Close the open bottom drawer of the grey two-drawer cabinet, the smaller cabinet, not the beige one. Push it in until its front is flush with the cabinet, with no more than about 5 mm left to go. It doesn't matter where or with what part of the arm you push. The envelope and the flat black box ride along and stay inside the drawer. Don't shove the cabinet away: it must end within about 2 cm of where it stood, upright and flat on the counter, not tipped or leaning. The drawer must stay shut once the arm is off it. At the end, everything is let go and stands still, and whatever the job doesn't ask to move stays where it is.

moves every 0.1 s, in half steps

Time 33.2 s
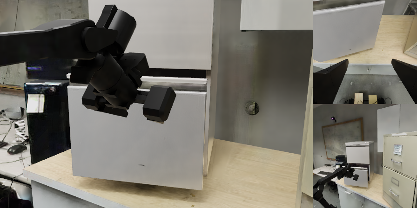C513 R494540409533567566588505452087

R495506515503496499460
R487514532503492499460
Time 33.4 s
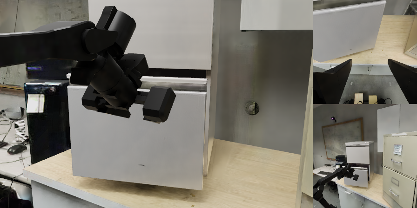C513 R493541411532567567589505454061

R475526561508482496460
R466534583513476494460
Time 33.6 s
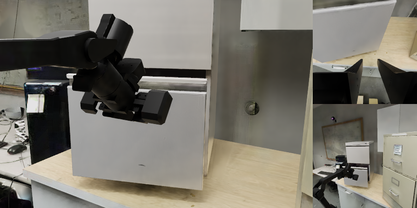C513 R491544417529564571591504459023

R465540598518476491472
R464540602520478492484
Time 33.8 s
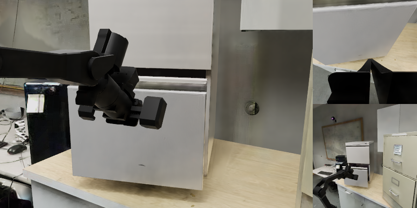C513 R487548427524559577594504467000

R473534600519480494500
R481530601519482494500
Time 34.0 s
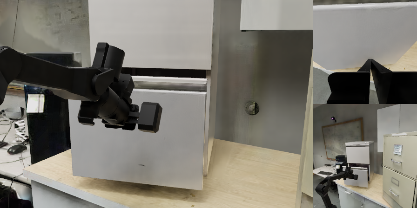C513 R484552437520553582596504474000

R496520587515490494500
R503514573512494496500
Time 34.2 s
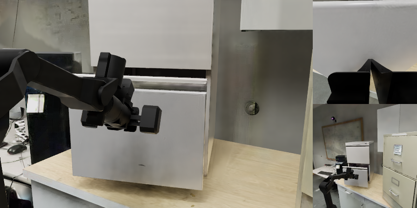C513 R484555446518549585597504478000

R507502553507496498500
R509500543
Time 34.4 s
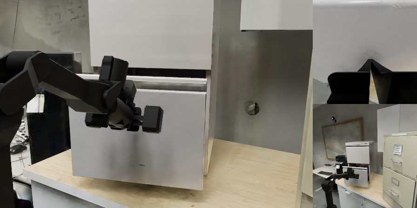C513 R485555451518547586598503478000

R505496529
R504498520
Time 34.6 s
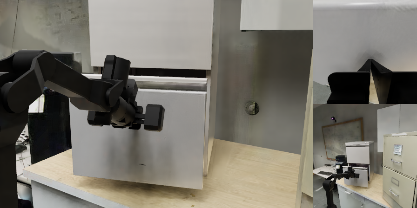C513 R485555453518547586598503478000

R501498511
R501498504
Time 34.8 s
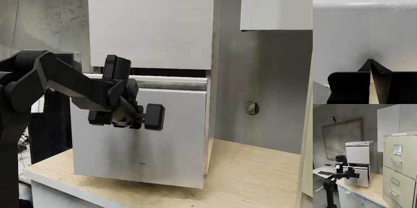C513 R486555454518547586598503478000

hold
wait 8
R503500511
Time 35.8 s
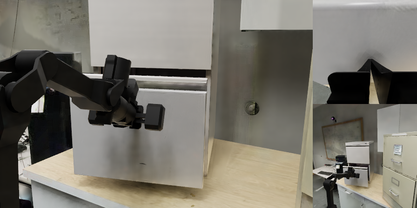C513 R486555454517547586598503478000

R504500525
R509500554
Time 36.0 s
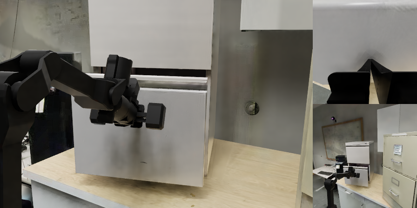C513 R486555458517547586598503479000

R515498575503500499500
R518498586
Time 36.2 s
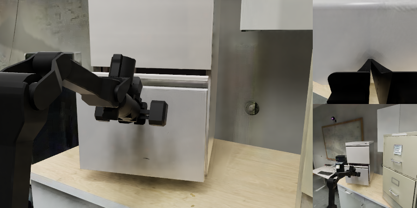C513 R488555463518547587598503479000

R517500588
R518500580502500501500
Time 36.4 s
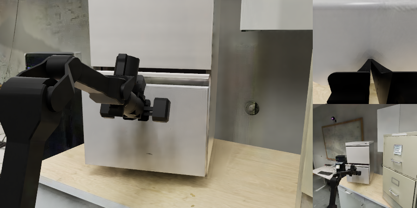C513 R490555474518546587598503479000

R516502573
R514502559
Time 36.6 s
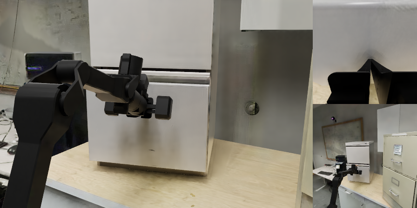C513 R492556481518545587598503479000

R512502553502500501500
R507502540
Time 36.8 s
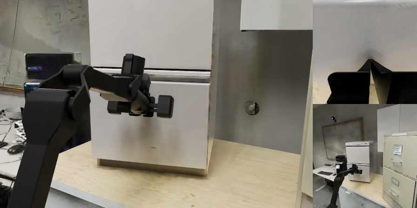C513 R493556486517545588598503479000

R507504530
R504504520
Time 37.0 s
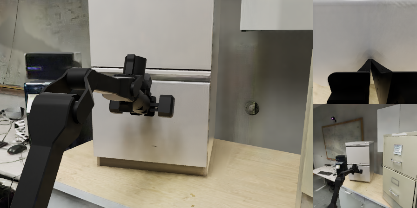C513 R493556489517544588598503479000

R501502515
R502502507
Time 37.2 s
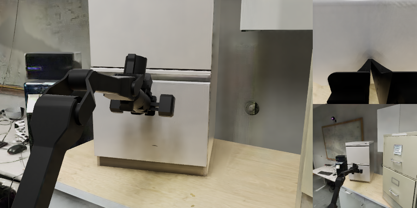C513 R493556490517545588598503479000

hold
R497504503
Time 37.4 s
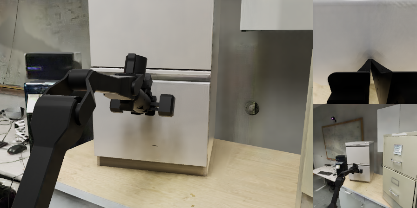C513 R493556490517545588598503479000

hold
R497500489
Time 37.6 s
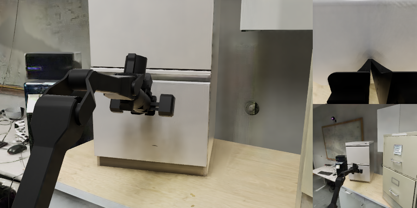C513 R493556490517545588598503479000

R492502474
R486500447500500500540
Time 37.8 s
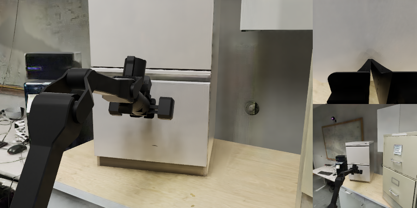C513 R492558486517546587598503479004

R483488425501502498540
R484490423500502500540
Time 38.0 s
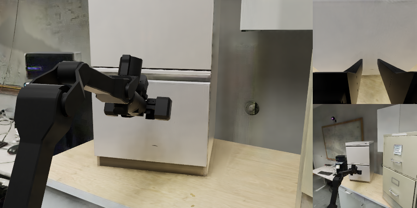C513 R490556479517545588598503479039

R483492431500500500540
R489494450500500500538
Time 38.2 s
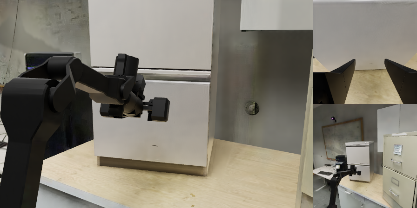C513 R489555473518545587598503478069

R494494466500502500528
R498498482500502500506
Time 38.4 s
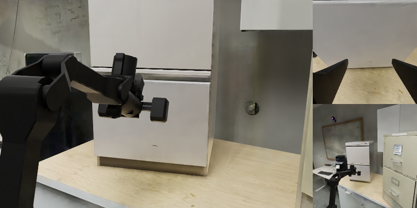C513 R489555470518545587598503478088

R500498494
hold
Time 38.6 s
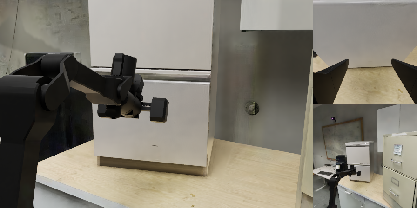C513 R488555470518545587598503478086

hold
hold
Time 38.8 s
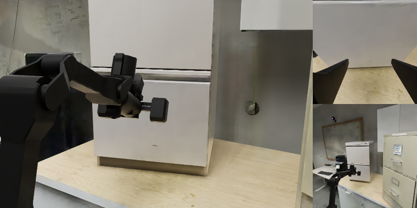C513 R488555470518545587598503478086

hold
R498496499
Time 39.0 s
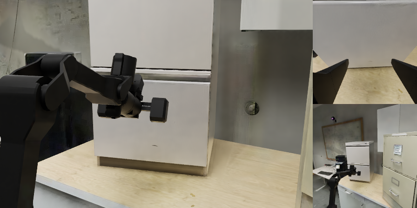C513 R488555470518545587598503478086

hold
R503498499
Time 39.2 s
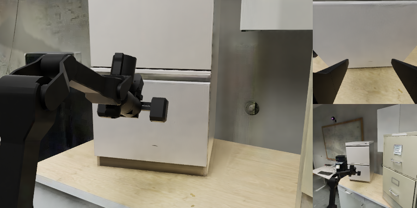C513 R488554470518545587598503478086

hold
hold
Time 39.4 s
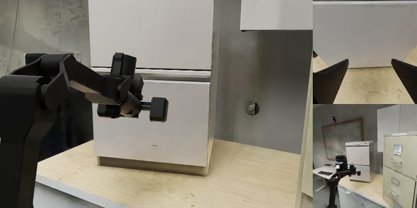C513 R488554470518545587598503478086

hold
hold
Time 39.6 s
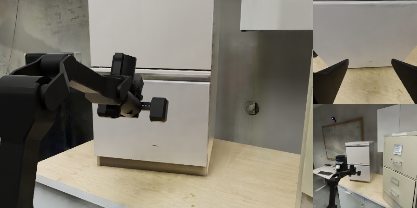C513 R488554470518545587598503478086

hold
hold
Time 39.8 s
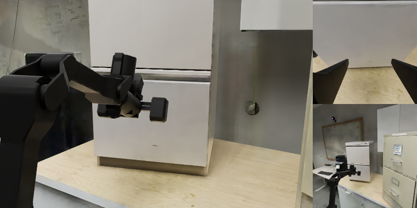C513 R488554470518545587598503478086

done
